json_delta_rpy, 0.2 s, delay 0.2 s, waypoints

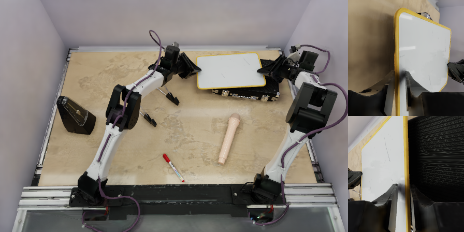R 522 -393 103, 74 46 -49, -8 -66 -74, 19. L 560 -100 74, 57 -67 -47, 6 -54 84, 16. Camera -172 12 959, 48 0 -88, -1 -100 0

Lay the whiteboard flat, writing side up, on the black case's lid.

{"right": {"position": {"x": -2.1, "y": -5.5, "z": -3.3}, "rotation": {"roll": 1.3, "pitch": -1.1, "yaw": 1.3}, "grip": 0.15}, "left": {"position": {"x": 9.1, "y": -1.5, "z": 9.9}, "rotation": {"roll": -2.4, "pitch": -3.2, "yaw": -1.6}, "grip": 0.00}}
